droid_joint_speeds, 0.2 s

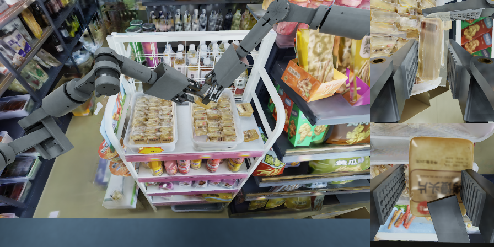R joints -13 60 24 -77 103 64 141, 528 -67 219, -2 50 -87, -100 -4 0, 50. L joints 28 93 -50 -99 -40 77 -94, 514 -45 235, 34 -65 -68, 3 -71 70, 24. Torso joints 372. Base. Head 0 52. Camera 56 -6 666, 62 0 -79, 0 -100 0

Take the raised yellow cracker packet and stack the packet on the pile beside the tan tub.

[-0.01, 0.00, 0.00, 0.00, 0.00, -0.01, 0.00, 0.40, 0.00, 0.00, 0.00, -0.03, 0.00, 0.01, -0.01, 0.68, 0.000, 0.000, 0.000, 0.00, 0.00, 0.00]
